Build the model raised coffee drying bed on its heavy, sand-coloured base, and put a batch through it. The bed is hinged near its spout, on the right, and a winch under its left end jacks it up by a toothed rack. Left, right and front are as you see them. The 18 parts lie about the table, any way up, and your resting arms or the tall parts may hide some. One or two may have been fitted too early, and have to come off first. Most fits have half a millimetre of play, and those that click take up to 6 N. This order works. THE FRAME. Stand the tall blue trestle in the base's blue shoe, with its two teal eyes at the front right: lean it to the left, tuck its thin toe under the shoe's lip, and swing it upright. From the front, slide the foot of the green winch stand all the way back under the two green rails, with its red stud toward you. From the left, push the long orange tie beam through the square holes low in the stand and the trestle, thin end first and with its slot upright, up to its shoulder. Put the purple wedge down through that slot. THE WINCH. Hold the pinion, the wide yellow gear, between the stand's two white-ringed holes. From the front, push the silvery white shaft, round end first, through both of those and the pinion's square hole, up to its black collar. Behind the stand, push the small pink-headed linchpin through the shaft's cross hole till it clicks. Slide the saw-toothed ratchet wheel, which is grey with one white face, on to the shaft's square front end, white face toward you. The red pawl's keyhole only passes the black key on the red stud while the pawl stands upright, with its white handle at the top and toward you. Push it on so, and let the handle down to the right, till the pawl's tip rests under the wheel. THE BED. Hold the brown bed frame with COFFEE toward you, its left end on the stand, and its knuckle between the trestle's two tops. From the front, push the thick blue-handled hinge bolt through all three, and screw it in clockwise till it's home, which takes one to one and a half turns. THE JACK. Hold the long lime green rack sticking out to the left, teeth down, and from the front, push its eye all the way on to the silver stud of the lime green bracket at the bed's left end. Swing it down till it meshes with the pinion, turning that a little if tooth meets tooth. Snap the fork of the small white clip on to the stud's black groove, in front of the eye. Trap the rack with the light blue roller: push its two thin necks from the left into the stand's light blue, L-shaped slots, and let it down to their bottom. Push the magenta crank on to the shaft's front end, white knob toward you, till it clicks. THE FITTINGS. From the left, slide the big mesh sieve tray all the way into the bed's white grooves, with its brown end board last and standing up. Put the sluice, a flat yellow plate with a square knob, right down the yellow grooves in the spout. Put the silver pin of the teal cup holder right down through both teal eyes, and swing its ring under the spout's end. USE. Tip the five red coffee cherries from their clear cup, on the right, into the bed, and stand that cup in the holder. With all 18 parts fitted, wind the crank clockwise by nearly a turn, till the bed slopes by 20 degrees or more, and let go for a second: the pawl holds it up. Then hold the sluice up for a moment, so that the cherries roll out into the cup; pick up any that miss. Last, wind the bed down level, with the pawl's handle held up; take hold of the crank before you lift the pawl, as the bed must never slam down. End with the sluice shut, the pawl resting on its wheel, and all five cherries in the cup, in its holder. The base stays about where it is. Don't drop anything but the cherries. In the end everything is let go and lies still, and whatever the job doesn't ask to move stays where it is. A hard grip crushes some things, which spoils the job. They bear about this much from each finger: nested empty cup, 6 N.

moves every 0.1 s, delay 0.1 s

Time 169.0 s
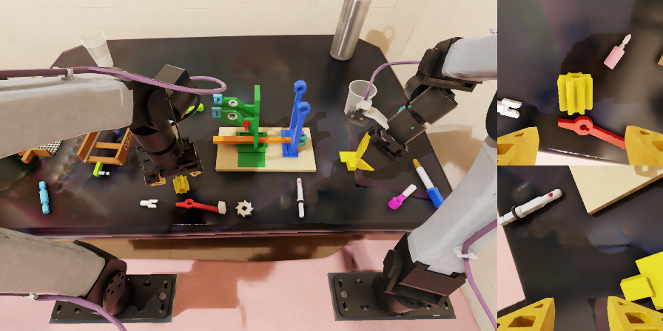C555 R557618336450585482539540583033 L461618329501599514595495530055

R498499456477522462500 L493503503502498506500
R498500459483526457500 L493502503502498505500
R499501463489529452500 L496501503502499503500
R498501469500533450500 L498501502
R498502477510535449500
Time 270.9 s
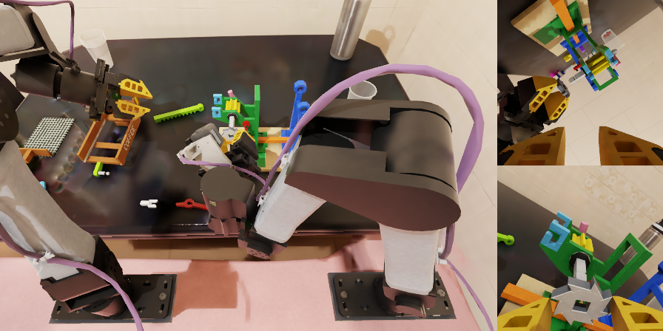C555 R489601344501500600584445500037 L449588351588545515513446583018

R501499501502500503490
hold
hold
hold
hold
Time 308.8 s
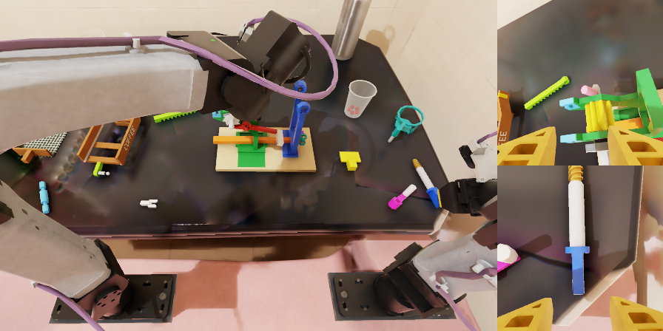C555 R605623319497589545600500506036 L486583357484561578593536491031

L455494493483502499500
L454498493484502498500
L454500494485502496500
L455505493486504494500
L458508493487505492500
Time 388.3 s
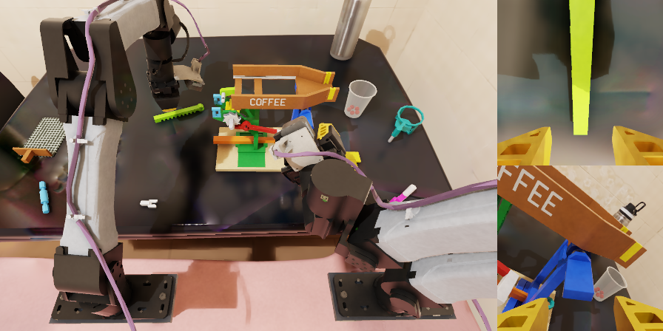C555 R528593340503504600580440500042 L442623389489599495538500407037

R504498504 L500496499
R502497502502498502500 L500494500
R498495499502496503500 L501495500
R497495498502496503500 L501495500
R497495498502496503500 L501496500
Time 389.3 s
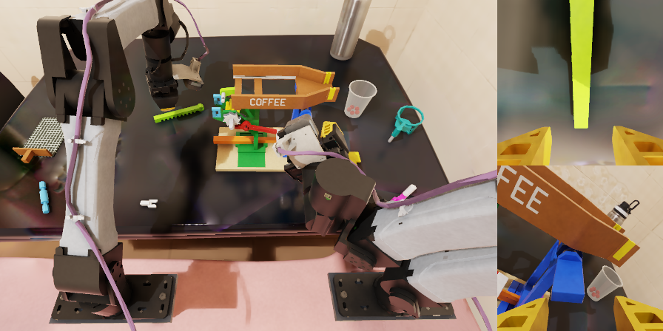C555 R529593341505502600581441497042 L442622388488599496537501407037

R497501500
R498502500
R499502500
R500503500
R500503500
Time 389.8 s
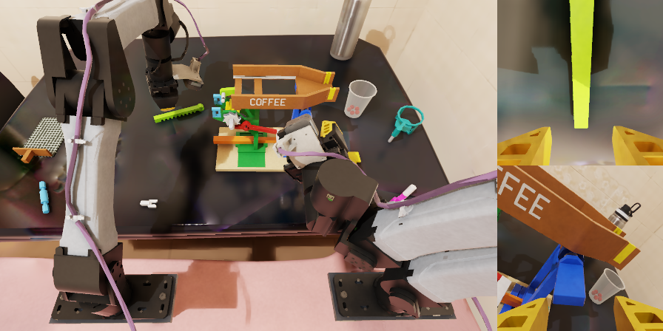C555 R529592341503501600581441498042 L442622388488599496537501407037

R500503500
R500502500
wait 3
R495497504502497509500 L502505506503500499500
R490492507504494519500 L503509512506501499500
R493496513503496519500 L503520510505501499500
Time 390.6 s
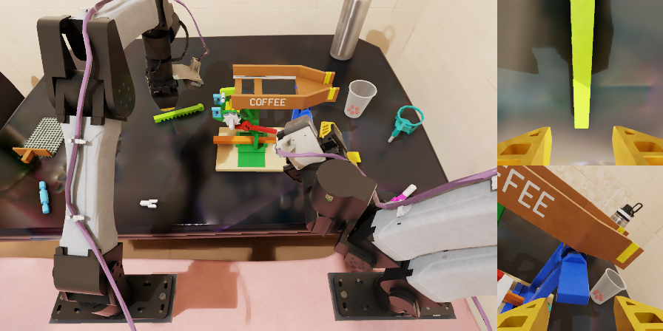C555 R528593341501502600582443500042 L442623389488599497537502407037

R496498517502499518500 L502528507504501500500
R497497514502500514500 L500527502501501500500
R495492509503499511500 L498524499500500500500
R494487506504498510500 L499515502
R495486505504499509500 L499511502
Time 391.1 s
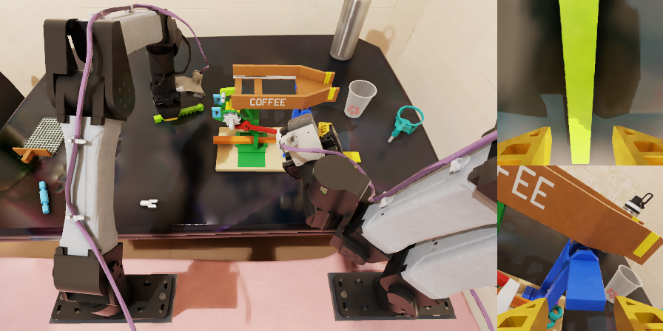C555 R528596344500503600587450501042 L442632388488599496537501407037

R496488505503500508500 L501506503
R496488504503500508500 L501506502
R497489504503500506500 L500506501
R499493502502500504500 L500505500
R500495501 L500505500
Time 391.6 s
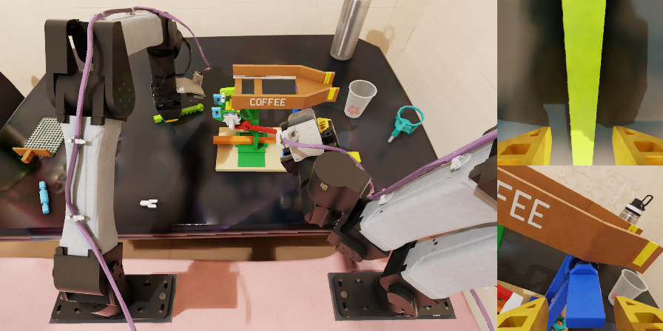C555 R527594345500501600590455501042 L442632389488599498537502407037

R500497500 L500504500
R500498500 L500503499
L500503499
L500503499
L500503499
L500503499
L500503499
L500503499
L500503499
L500503499
L500503499
L500503499
L500502499
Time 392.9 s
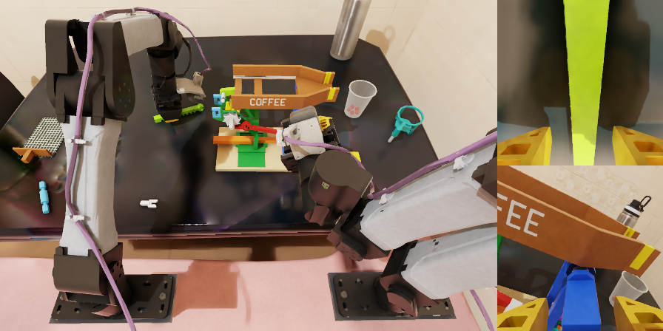C555 R527593345500500600590457500042 L442633389488599498537502407037

hold
hold
hold
hold
R500500500500500500460 L500500500500500500463
R500500500500500500460 L500500500500500500463
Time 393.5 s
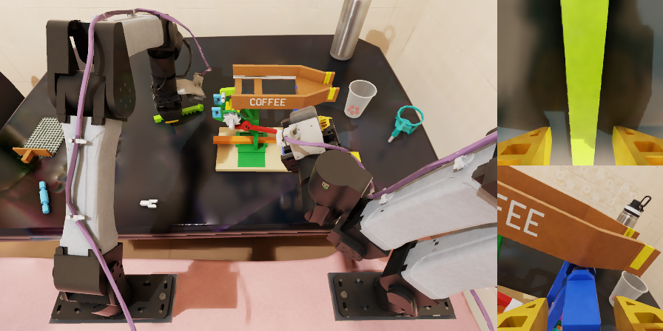C555 R527593345500500600590457500021 L442633389488599497537502407017

R500500500500500500480 L500500500500500500484
R500500500500500500480 L500500500500500500487
R500500500500500500480 L500500500500500500487
L500500500500500500487
L499497495498500500490
L499495491496500500490
L499485492497500500490
L500475493497500500490
L500471498499500500490
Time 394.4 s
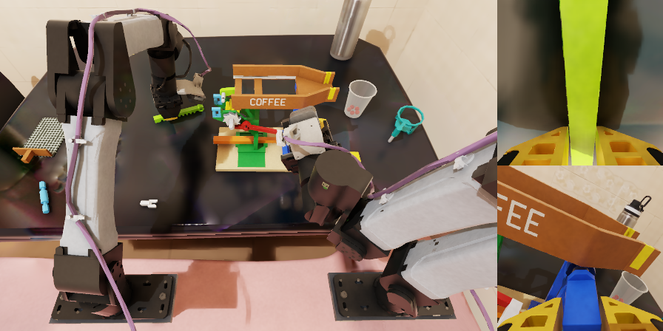C555 R527593345500500600590457500021 L442632387488599495537500407014

L501469505503500500490
L500478503
L500484499
L500486499
L500486500
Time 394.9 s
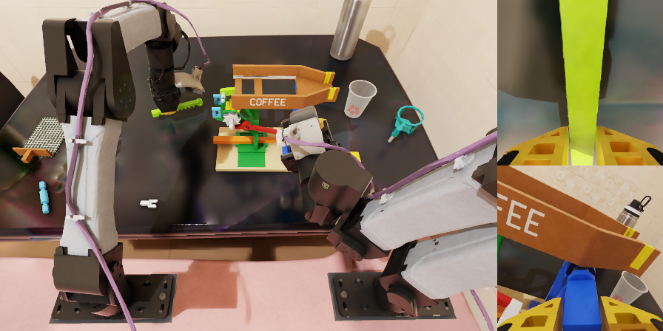C555 R527593345500500600590457500021 L442628388488599496537501407014

L500486501
L500486501
L500487501
L500489501
L500490501
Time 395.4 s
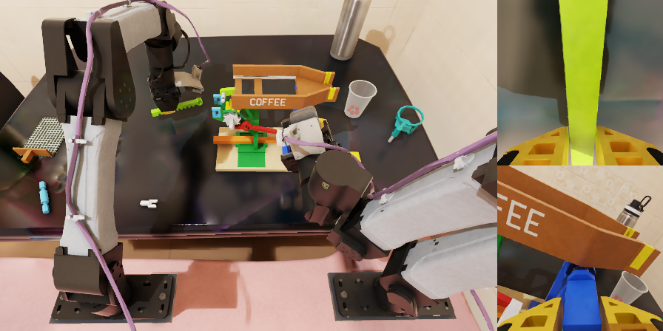C555 R527593345500500600590457500022 L442627388488599495537500407014

L500490502
L500491502
L500492502
L500493502
L500496502
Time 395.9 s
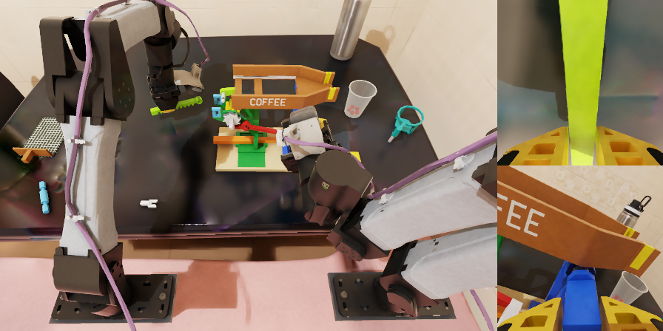C555 R527593345500500600590457500022 L442625388488599497537502407014

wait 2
L500502500
L500502500
L500502500
L500502500
L500502500
L500502500
L500502500
L500502499
L500502499
L500502499
R500500500500500522490 L500503499
R500500502500500544490 L500502499
R500500503500500562490 L500502499
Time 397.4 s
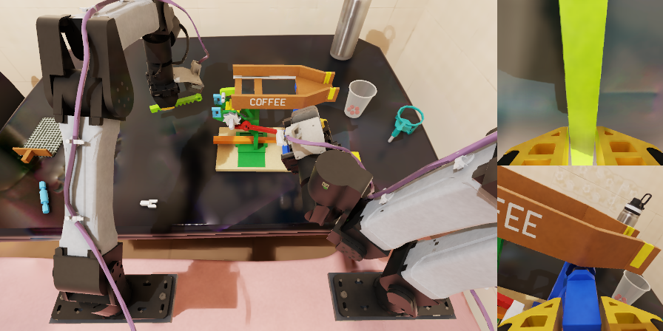C555 R527593345500500600595470500022 L442624389488599498537503407014

R500500505500499571490 L500502499
R500500504500499576490 L500502499
R499500505500499579490 L500502499
R499501504500499580490 L500502499
R499501504500499580490 L500502499
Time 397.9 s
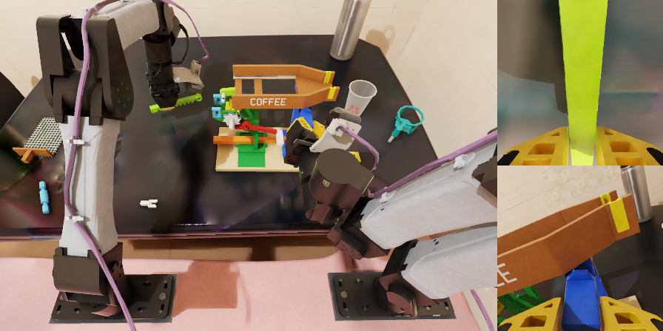C555 R527593346499500600584554501022 L442624389488599498537503407014

R499501503500500580490 L500502499
R499500503500500581490 L500502499
R499501503500500581490 L500502499
R500500504500500580490 L500502499
R500500504500500558490 L500502500
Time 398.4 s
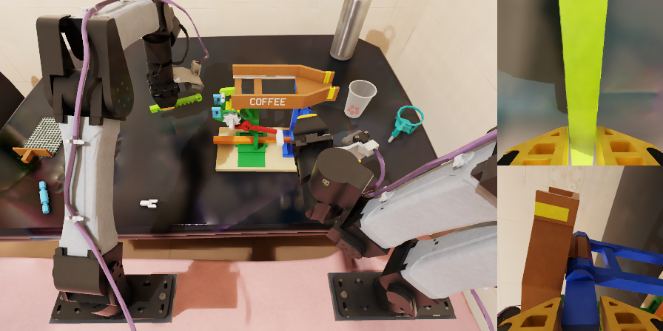C555 R527593347499500600503600500022 L442624389488599498537502407014

R499501505500500536490
R499501506500500519490
R499501506500501510490
R500500500500500500490
R500500500500500500490
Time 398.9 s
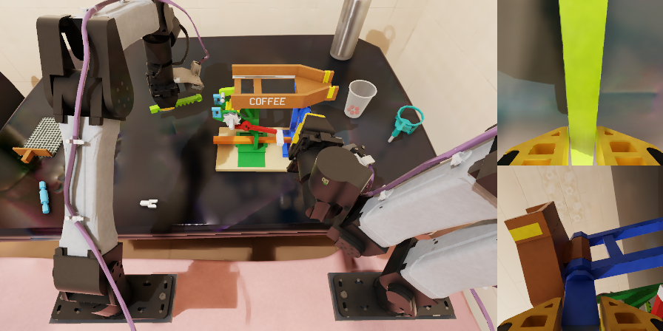C555 R527593347499500600475597500022 L442624389488599498537502407014

hold
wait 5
R500500500500500500514
R500500500500500500514
R500500500500500500512
hold
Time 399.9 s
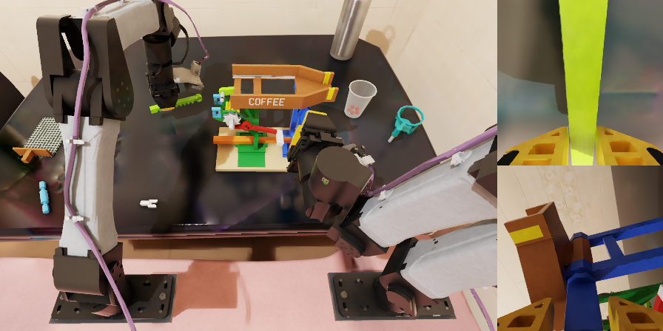C555 R527593347499500600475597500034 L442624389488599498537502407014

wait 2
R500500500500500477500
R500500500500501455500
R500500500500501436500
R500500500500501426500
R500500500500501421500
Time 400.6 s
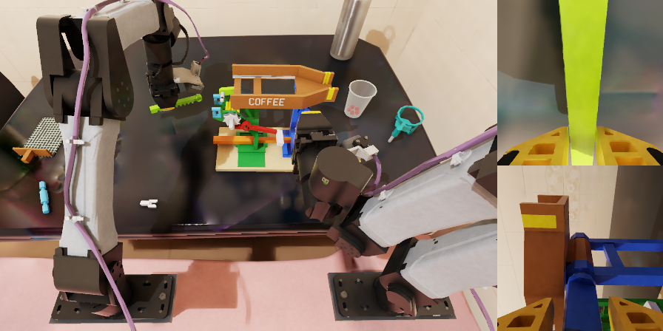C555 R527592347499500600521598500034 L442624389488599498537502407014

R500500500500501418500
R500500500500501417500
R500501500500501416500
R500501500500501416500
R500501500500501415500
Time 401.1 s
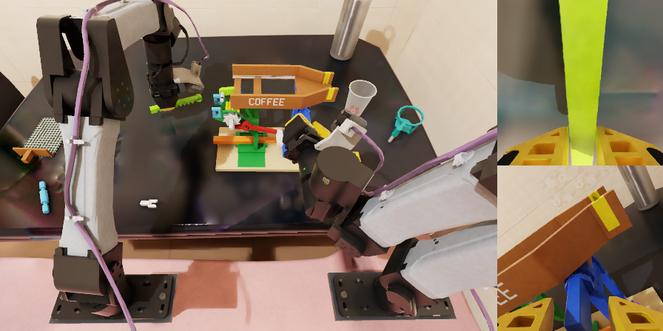C555 R527592347499500600592539501034 L442624389488599497537502407014

R499501500500501415500
R499501500500501416500
R499501500500501416500
R499501500500501416500
R499501500500501416500
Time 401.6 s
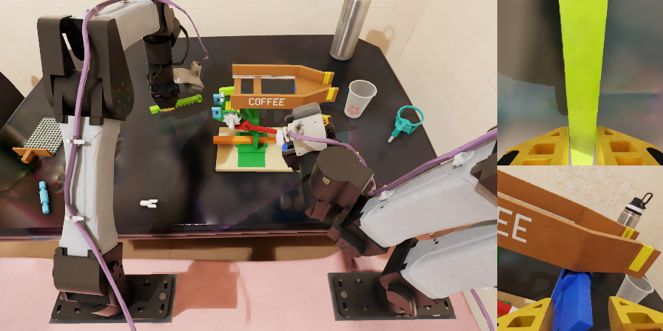C555 R527593347499500600583444501034 L442624389488599497537502407014

R499501500500501417500
R499501500500501439500
R499501500500501462500
R499501500499500480500
R499502500499500490500
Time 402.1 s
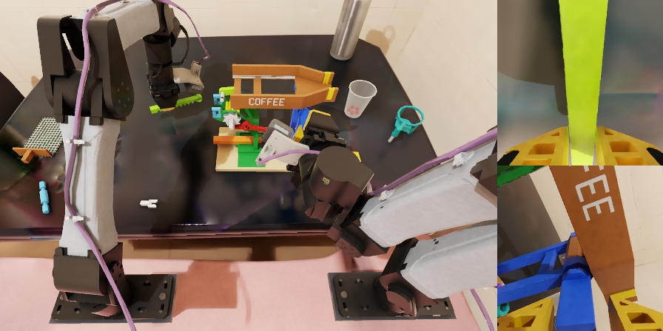C555 R527593347499500600530405500034 L442624389488599497537502407014

R499502500499500494500
R498502500500500496500
R499502500
R499502500
hold
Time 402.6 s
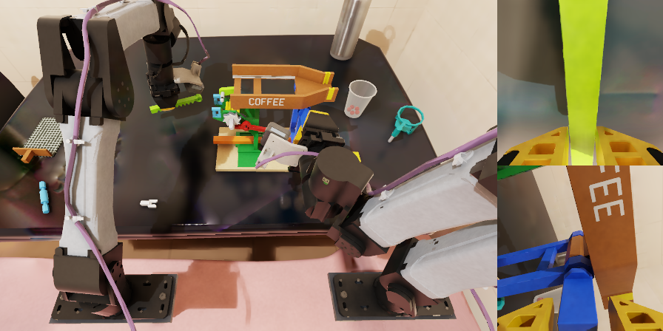C555 R527593347499500600524403500034 L442624389488599498537502407014

hold
hold
R500498500
R500497500
R500498500500500502466
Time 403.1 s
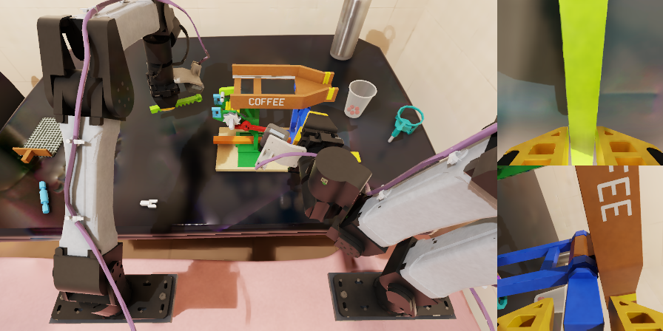C555 R527594347499500600523403501034 L442624389488599498537502407014

R500498502500500502466
R500499502500500502480
R499499501500500502480
R499499501500500502480
R499499505500500524490
R499499506500500547490
R499499506500499565490
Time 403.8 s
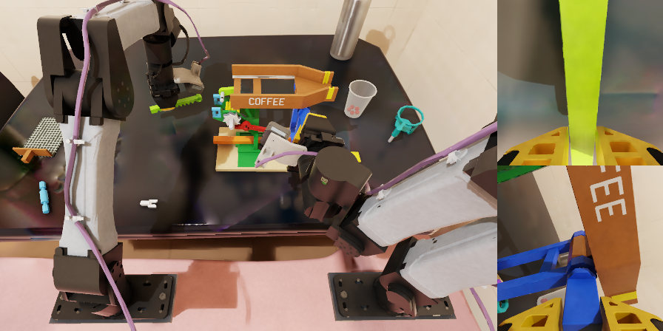C555 R527593348500500600538408500022 L442624389488599498537502407014

R500499504500499575490
R500499504500499579490
R500498503500499582490
R501498503500499583490
R501498503500499583490
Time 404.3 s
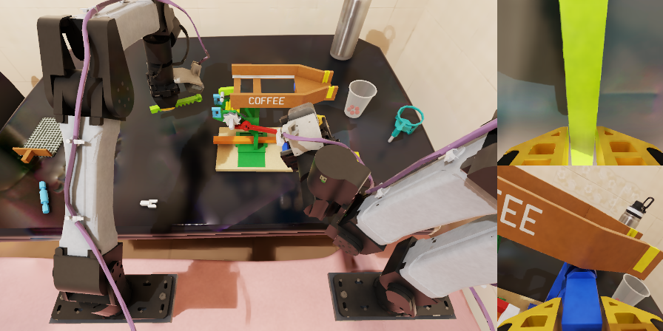C555 R527593348499501600596474501022 L442624389488599498537502407014

R500498503500499584490
R501498504500499584490
R501498504500499585490
R501498503500499585490
R502498503500499584490
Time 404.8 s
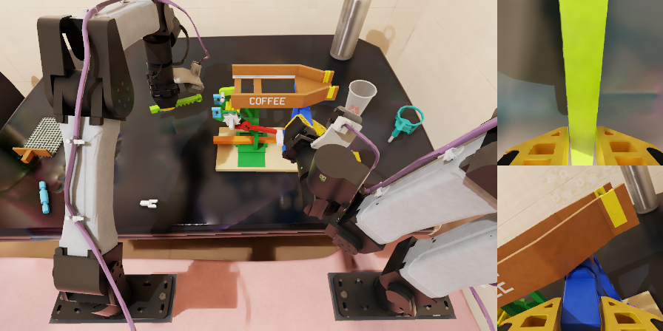C555 R527593348499500600575566501022 L442624389488599498537502407014

R502498502500500584490
R502499501500499584490
R503499501500500584490
R503499501500500561490
R503500501500500538490
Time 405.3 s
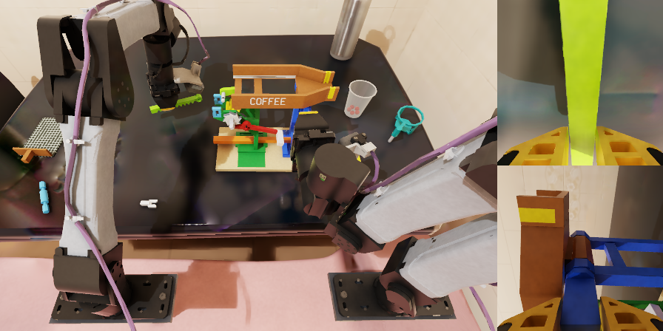C555 R527593348499500600489599500022 L442624389488599498537502407014

R503501501500500519490
R503501502500500510490
R500500500500500500490
R500500500500500500490
hold
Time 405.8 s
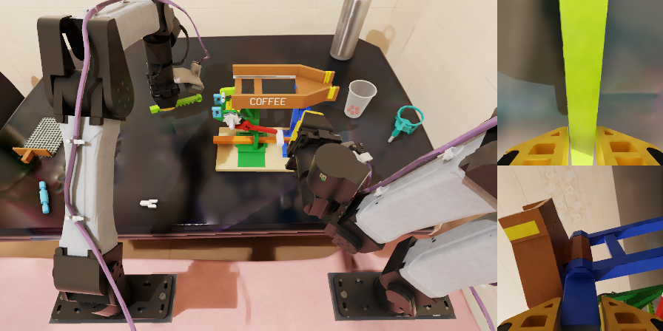C555 R527592348499500600475597500022 L442624389488599498537502407014

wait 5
R500500500500500499514
R500500500500500499514
R500500500500500499512
hold
hold
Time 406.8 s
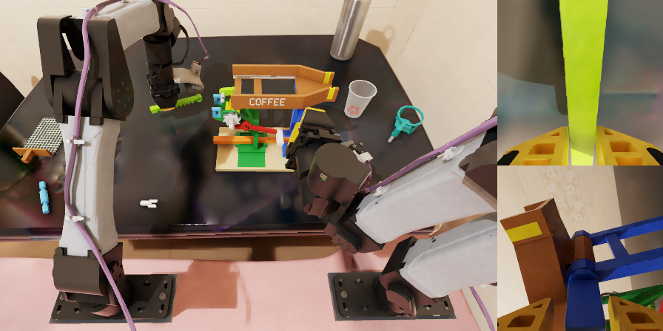C555 R527592348499499600474597501034 L442624389488599498537502407014

hold
R500502500499501476500
R500502500500501454500
R500502500500501435500
R500502500500501426500
R501502500500502421500
R501502500500502419500
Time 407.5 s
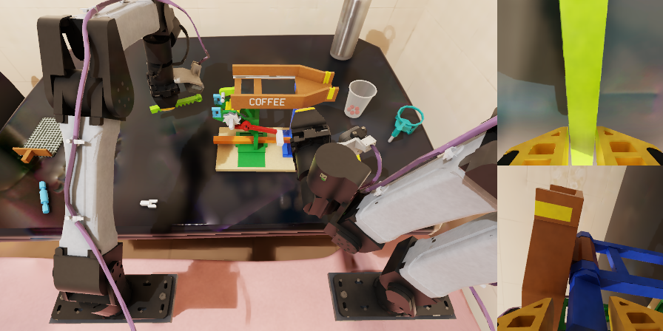C555 R526592348498499600539592502034 L442624389488599498537502407014

R501502500500502417500
R500502500500502417500
R500501500500502417500
R500501500500502417500
R500501500500502417500
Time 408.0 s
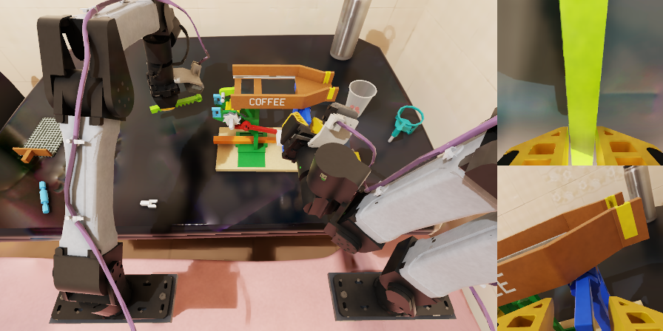C555 R526592349499499600598520502034 L442624389488599498537502407014

R500502500500502416500
R500502499500501417500
R500501499500501417500
R500501499500502417500
R500501499500502417500
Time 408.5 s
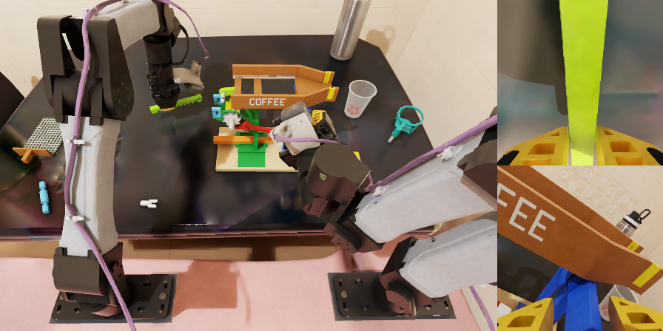C555 R526593349499499600570429500034 L442624389488599498537502407014

R500501499500501440500
R499501499500500463500
R499501499499500481500
R499501499499500490500
R499501499499500495500
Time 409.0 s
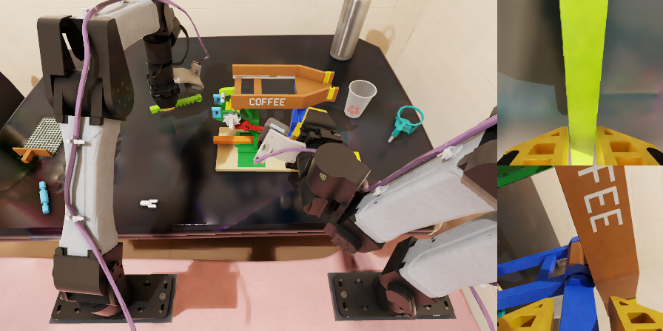C555 R526593349499499600527404500034 L442624389488599498537502407014

hold
hold
hold
hold
hold
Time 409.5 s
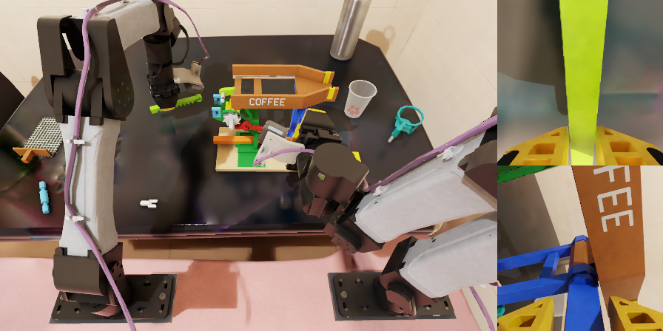C555 R526593349499501600523403501034 L442624389488599498537502407014

R501499497
R501500495500501503500
R501501495
R502503496
R504504497
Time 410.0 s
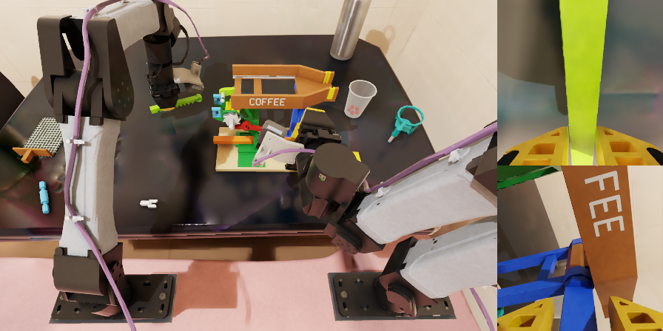C555 R526592348498500600524403500034 L442624389488599498537502407014

R504503498499502502500
R504503498
R504503498
R504503498
R503503498
R502503498
